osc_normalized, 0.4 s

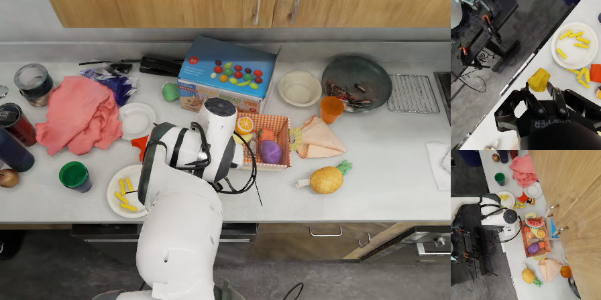R 521 37 108, -19 19 -96, 73 68 -1, 51. Camera 157 -56 1073, 46 2 -89, 4 -100 0

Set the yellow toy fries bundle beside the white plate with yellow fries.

[-0.048, 0.099, -0.223, 0.024, 0.013, -0.019, 0.75]
